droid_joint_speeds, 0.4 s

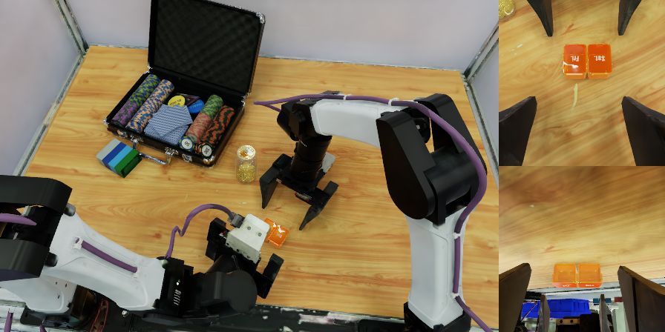R joints 33 122 83 -61 -15 60, 238 -64 22, -28 13 -95, -47 -88 2, 86. L joints -87 93 26 28 -53 -32, 139 -4 48, 82 -42 -38, -46 -89 -1, 87. Camera -110 -17 719, 55 5 -84, 10 -99 0

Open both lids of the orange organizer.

[0.00, 0.00, 0.00, 0.00, 0.00, 0.00, 0.00, 0.05, 0.56, -0.02, 0.89, -0.07, 0.27, 0.00]
